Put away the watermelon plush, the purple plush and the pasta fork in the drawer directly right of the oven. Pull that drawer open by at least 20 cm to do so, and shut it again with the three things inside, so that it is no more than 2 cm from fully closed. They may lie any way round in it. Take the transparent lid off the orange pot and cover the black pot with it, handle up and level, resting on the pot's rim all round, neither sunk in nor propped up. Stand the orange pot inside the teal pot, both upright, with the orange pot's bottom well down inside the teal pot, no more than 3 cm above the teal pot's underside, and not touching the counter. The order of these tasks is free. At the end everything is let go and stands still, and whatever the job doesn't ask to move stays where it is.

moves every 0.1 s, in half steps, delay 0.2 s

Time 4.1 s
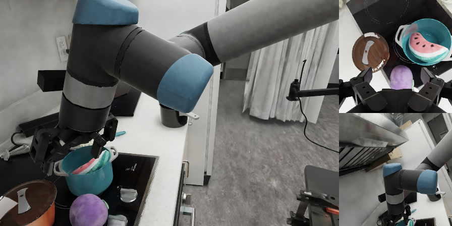C527 R451571334466594507566518573085

R407534465489526457500
R421534462490524458500
R436532460493522461500
R452530461495520465500
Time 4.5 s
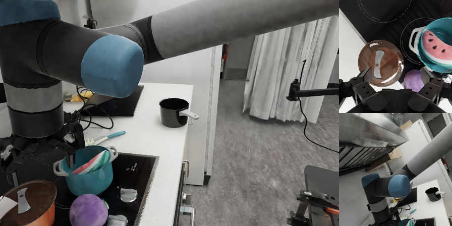C527 R439575331485599504576509564085

R465524467498516470500
R478518474498512479500
R485512483500508486500
R493506490501504493500
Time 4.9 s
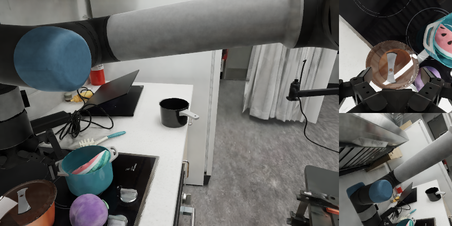C527 R433579326499600502582499558085

R496502496
R496500499
hold
hold
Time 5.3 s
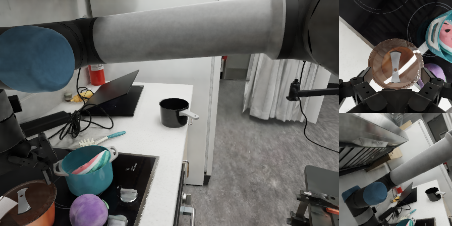C527 R433580325502600502583497556085

hold
hold
hold
hold
